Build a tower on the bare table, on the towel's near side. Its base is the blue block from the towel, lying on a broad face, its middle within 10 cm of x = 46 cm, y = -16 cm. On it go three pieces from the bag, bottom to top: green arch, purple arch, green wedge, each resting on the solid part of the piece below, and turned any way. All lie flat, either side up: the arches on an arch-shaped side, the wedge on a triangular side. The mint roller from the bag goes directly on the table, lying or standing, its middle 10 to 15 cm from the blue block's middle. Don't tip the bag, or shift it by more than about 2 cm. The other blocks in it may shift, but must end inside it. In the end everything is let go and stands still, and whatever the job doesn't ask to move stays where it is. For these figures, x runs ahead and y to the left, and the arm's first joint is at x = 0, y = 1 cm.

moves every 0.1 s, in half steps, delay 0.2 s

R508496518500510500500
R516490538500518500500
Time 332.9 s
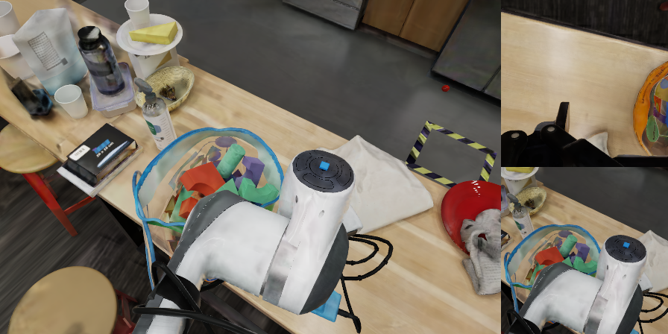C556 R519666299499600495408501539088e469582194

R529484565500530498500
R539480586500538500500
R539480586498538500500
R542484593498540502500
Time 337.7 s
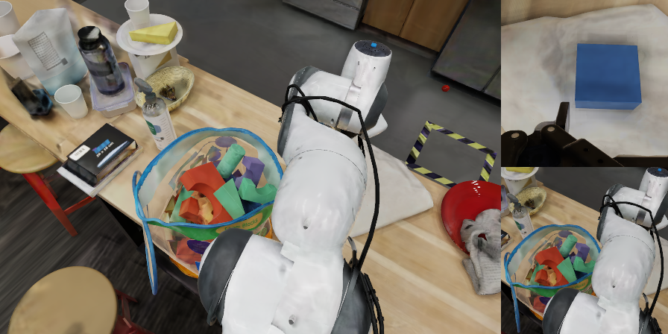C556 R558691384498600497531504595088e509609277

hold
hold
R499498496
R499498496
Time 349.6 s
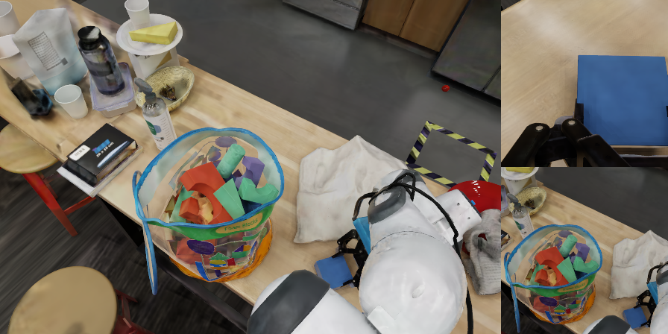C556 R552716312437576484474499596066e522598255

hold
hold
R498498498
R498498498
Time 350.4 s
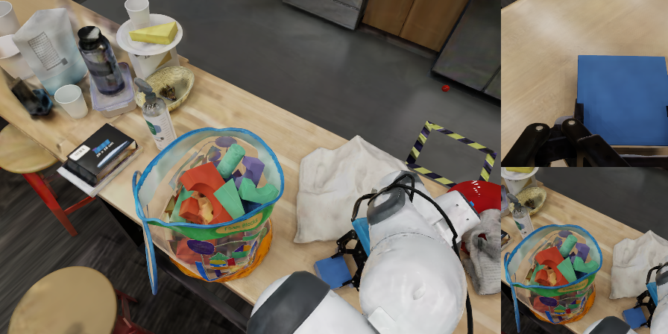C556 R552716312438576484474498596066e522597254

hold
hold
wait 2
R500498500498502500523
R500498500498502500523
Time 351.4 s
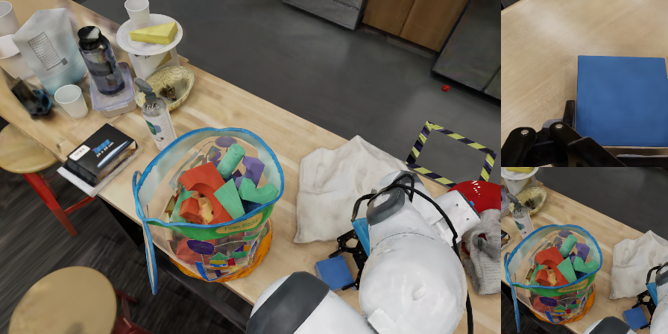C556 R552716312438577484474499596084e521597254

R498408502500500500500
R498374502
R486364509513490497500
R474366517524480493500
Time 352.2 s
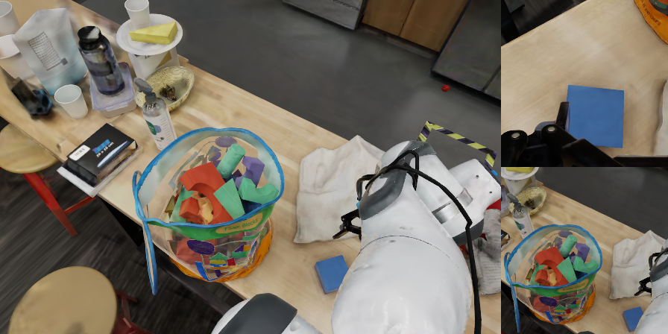C556 R550690315444582487465491593088e510587246

R437432530545464489460
R438430534547464489462
R438430534549464490472
R437430536549464490481
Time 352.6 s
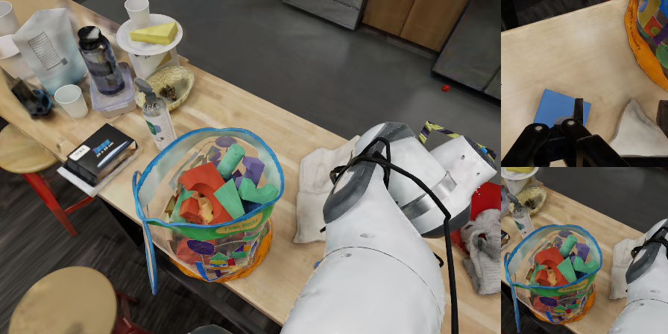C556 R542678318452587492447478582062e499582238

R435430535549464490491
R435430537549464490500
R435432539549464490500
R435432539550462488500
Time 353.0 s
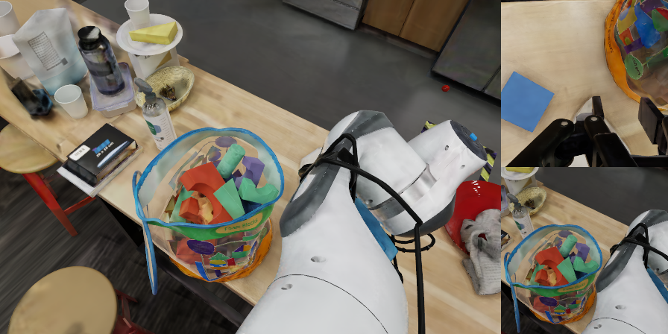C556 R534668322458591503432467565038e488578230

R432434541550462488500
R430434541550462488500
R430436542549462490500
R427438544549462490500
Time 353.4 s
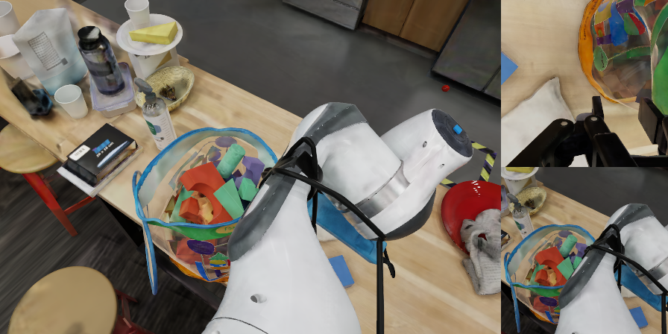C556 R526657327463592515419461543038e479577222

R427442546549462490500
R425446548549462490500
R430464549543468491500
R440482545536474493500
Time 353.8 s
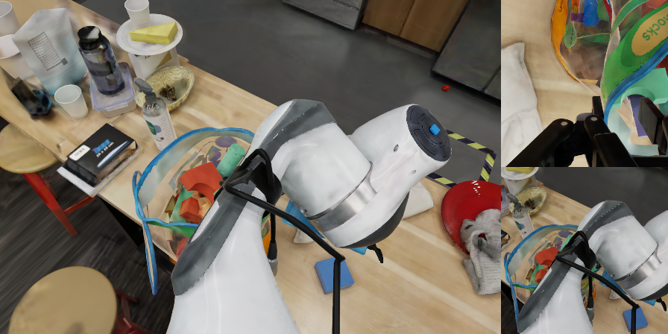C556 R516648333466590528410460519038e472578214

R449494540528478496500
R460500536523482497500
R469500532520486500500
R475502530516490501500
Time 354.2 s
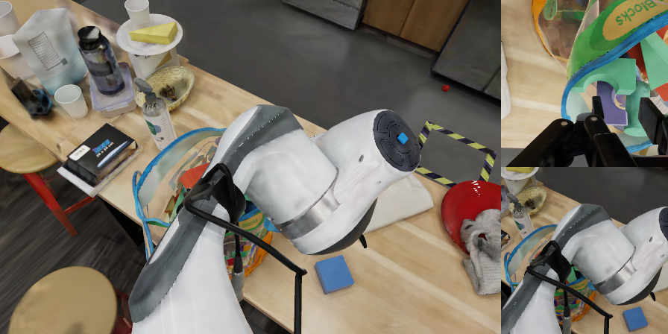C556 R508646338467587536407463502038e469578209

R480504526512492502500
R482504525512494502500
R482506527509496504500
R482506527509496504500
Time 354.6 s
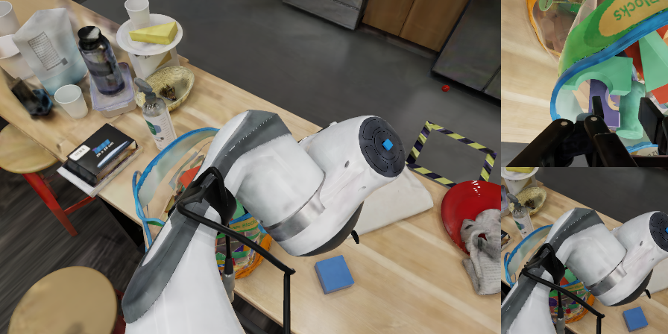C556 R505647339466586539406465498038e469578209

R484504527509496504500
R486500526509496504500
R489496524509496504500
R491494523509496504500
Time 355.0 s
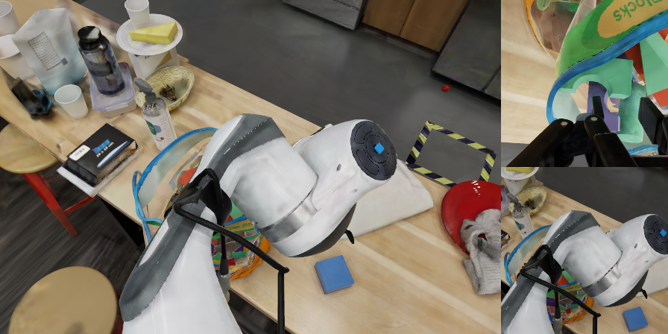C556 R504649340467586539406465497038e469578209

R491494523507494504500
R491494523507494506500
R494496519505496503500
R499496516
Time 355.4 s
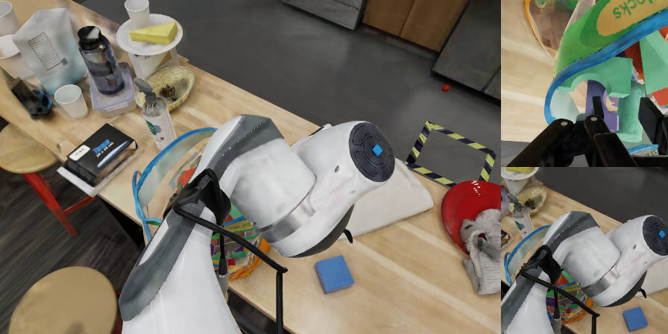C556 R503649341466585540406465496038e469578209

R499498512
R500496508
R501494504
R503494505
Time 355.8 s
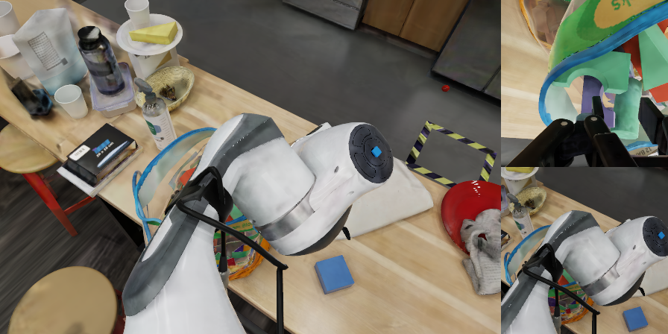C556 R502649343465584541407464494038e469578210

R502496500
hold
hold
hold
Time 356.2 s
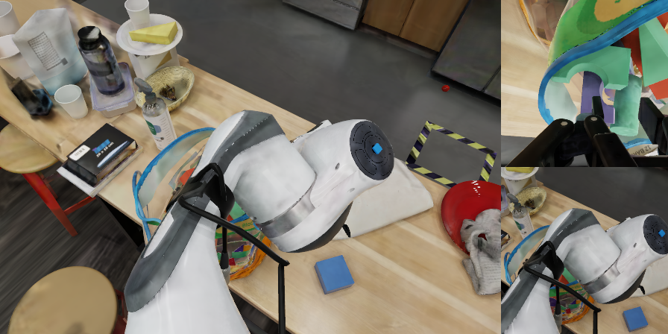C556 R502649343465584542407464494038e470578210

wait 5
R494510501
R491520504
R488530510
R489538512
R488540516
R488540518
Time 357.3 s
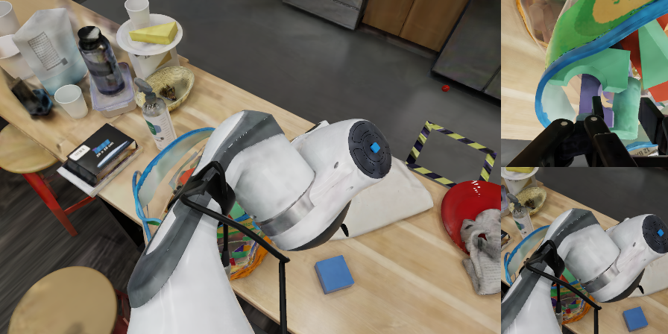C556 R501650344464584540407463494038e471578211

R490534516
R491530512
R494522509
R496518507
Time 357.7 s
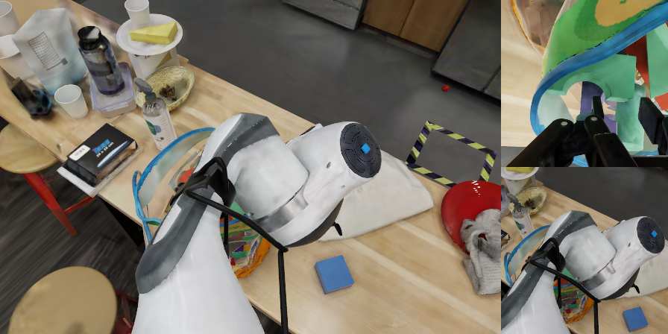C556 R500655346463584540408462494038e472578213

R499514506
R499512504
R499510504
R499510504
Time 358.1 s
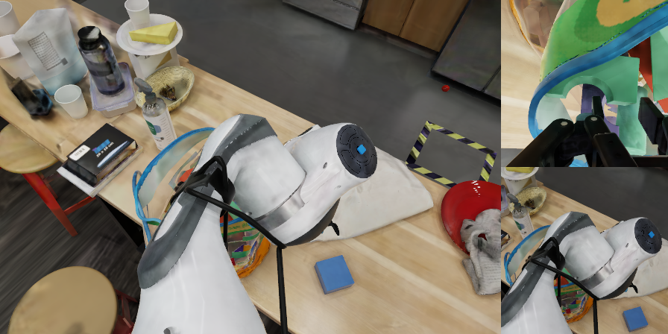C556 R499656346463584539408462494038e473577214

R498508502504502499462
R500504498502500498462
R503500496502500500464
R503496496500500500474
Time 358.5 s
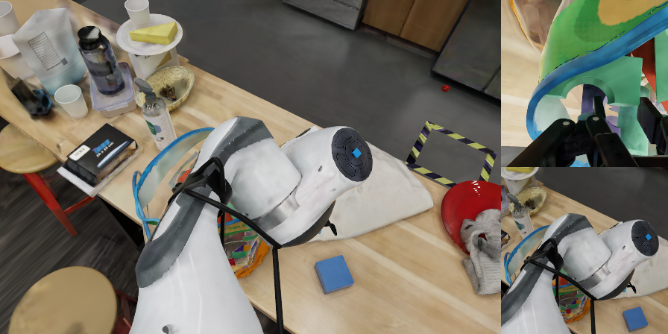C556 R499657347464584541407463494031e473577214

R502478500500502500482
R501462504500500500482
R500442510500500500482
R497428514
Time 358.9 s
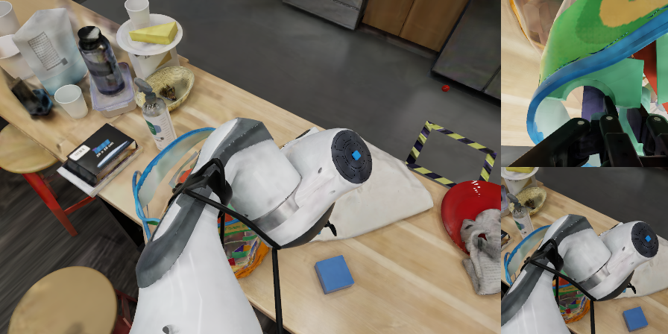C556 R499657347464583542407463494018e472577214

R496432511
R496442507494502501490
R500464502492502500490
R503480496490500500490
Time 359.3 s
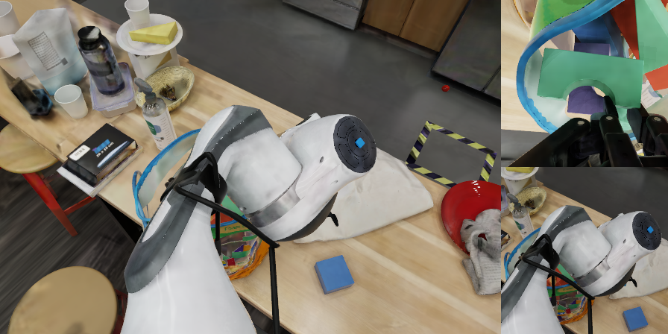C556 R498649350464582544407464492018e472578213

R506490493490500500490
R506494493490500500490
R506496493490500500490
R506496493490500500490
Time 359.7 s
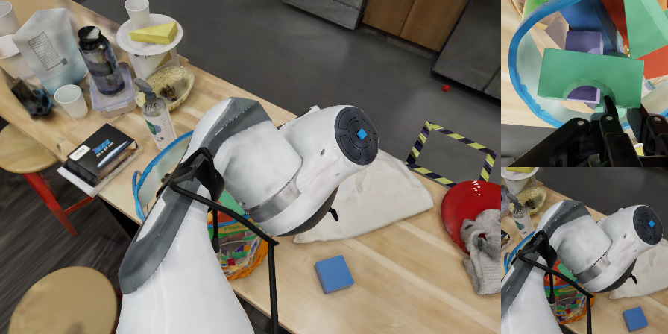C556 R498646351464582545407463492018e472578213

R505494497492500498490
R504496501
R503500505
R501504504
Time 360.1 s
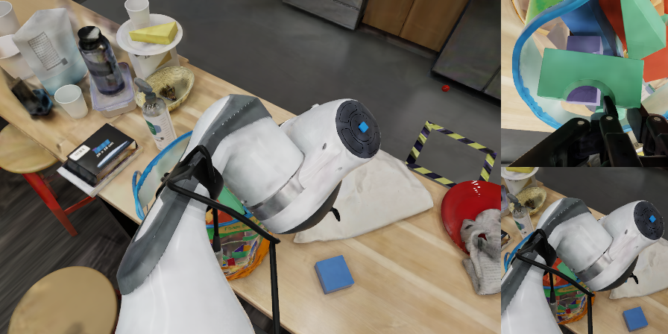C556 R498645349464583542407464493018e472578213

R501504504
R500504502
hold
hold
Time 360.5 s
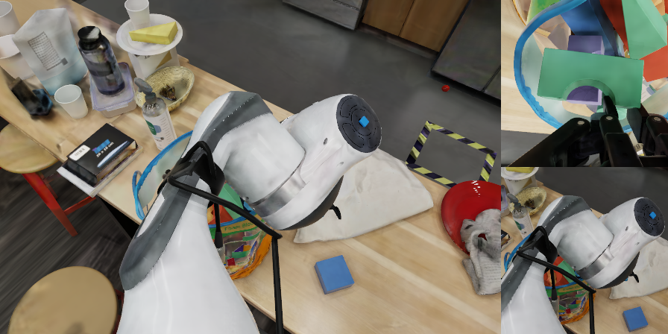C556 R499645350464584541407463494018e472578214

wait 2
R506474493500498498490
R513450484499494496490
R534440466496484489490
R551440450493476484490
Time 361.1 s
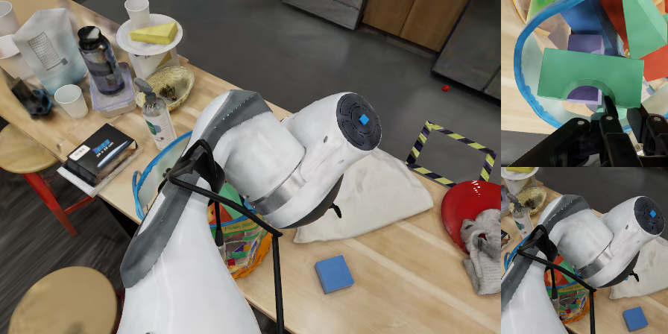C556 R499644350464584541407464493018e472577214

R554452446495474485490
R559460441495470485490
R560466439494466482490
R552472446495468483490
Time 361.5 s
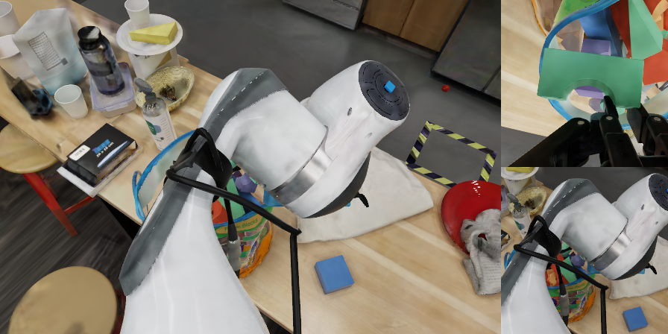C556 R505637344467588534406471485018e473577214

R554470446495466483490
R559472445494462482490
R551476451495466485490
R555482450494462482490
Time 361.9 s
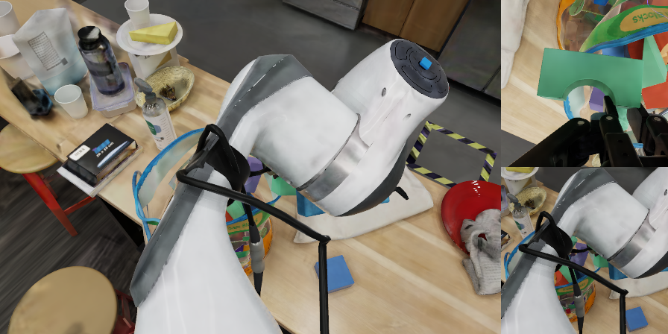C556 R514632335472593525406479473018e474577213

R560490449492458480490
R562504448490452478490
R562514450490450478490
R555530454490448478490
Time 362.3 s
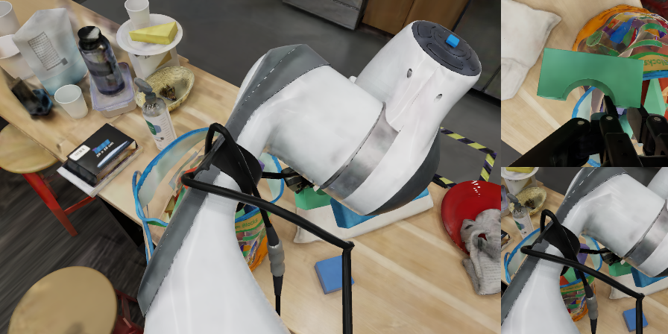C556 R523630326479597515410488458018e474577213

R547542459491448476490
R540560464489448475490
R532576466491448476490
R523592476493450476490
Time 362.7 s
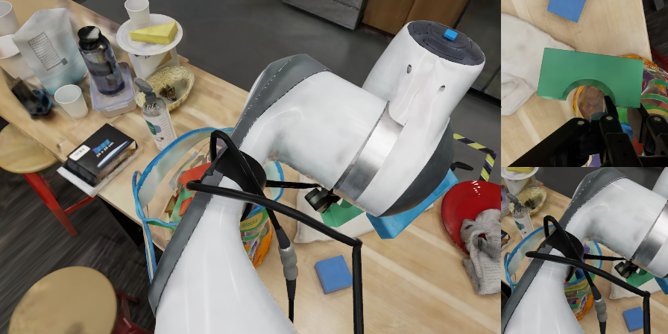C556 R533633318491599505421495439018e475577214

R514602481493450476490
R503584486496460481490
R499584485498460481490
R497586485500460482490
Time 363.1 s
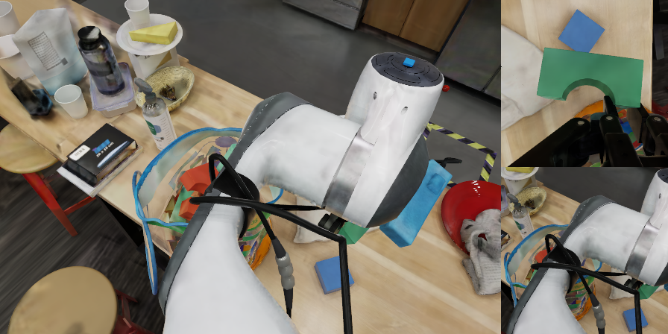C556 R539645314502600496436498424018e475577214

R497578485500462482490
R495586483498462481490
R495590485498460481490
R493584486499462484490
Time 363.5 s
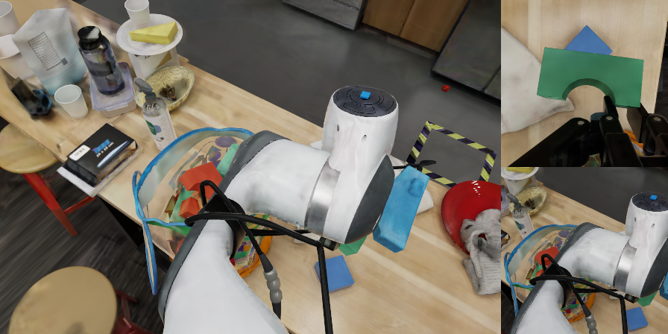C556 R541657312513599492448500414018e474577213

R493588484497462483490
R495592483498460481490
R495582485499462484490
R493586484497460483490
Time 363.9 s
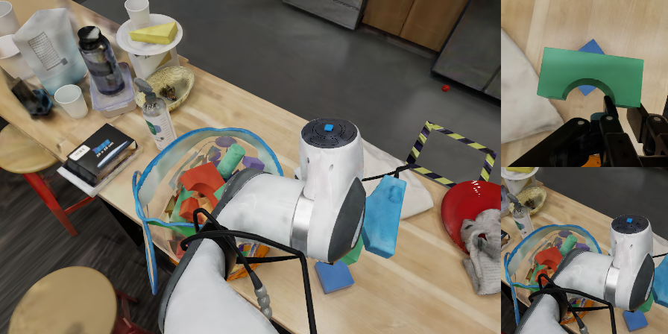C556 R543669310524597491462500407018e474577213

R493590484497460483490
R493582486497462483490
R493590486497462485490
R495594487495464485490
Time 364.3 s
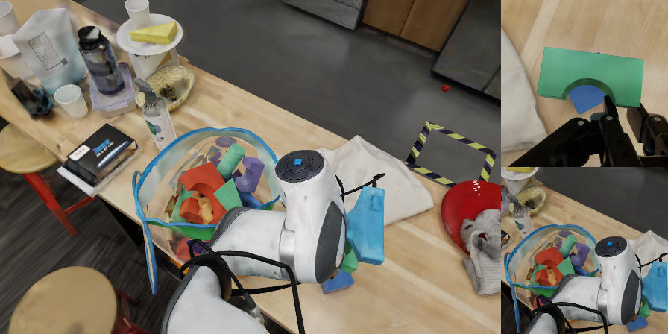C556 R545681308535593492478499402018e473577213

R496592489497468487490
R493588492498476491490
R491580496501482496490
R488568499502488498490
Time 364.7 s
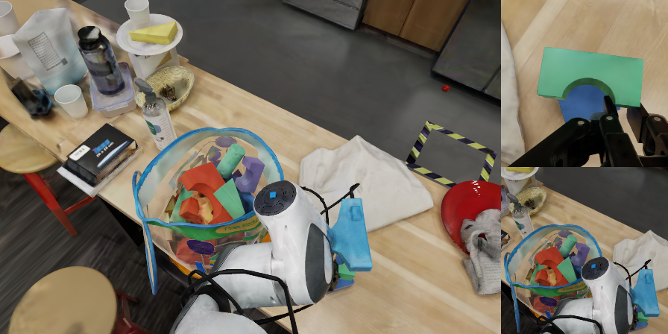C556 R547692306545589494495496400018e474577215

R485560501504490501490
R485550501504492501490
R484538501504494501490
R484534501505496503490
